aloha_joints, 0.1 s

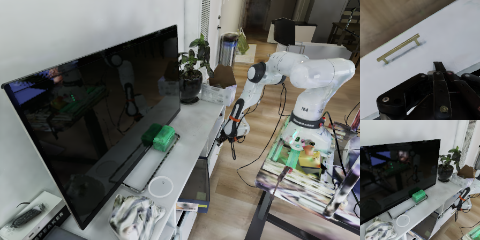R joints -41 95 11 -90 -15 198 -10, 464 -185 267, 29 7 -95, 28 95 16, 1. Camera 12 960 1301, 49 -67 -56, -81 -58 0
[-0.711, 1.662, 0.187, -1.577, -0.259, 3.450, -0.178, 0.01]

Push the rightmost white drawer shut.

[-0.715, 1.667, 0.190, -1.566, -0.263, 3.450, -0.183, 0.01]
